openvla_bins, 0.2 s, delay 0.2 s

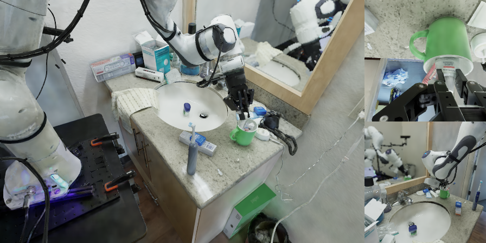R 229 -21 735, 29 95 14, 84 -32 44, 21. Camera 606, 2 -72 -70

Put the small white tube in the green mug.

128 128 128 128 128 128 1
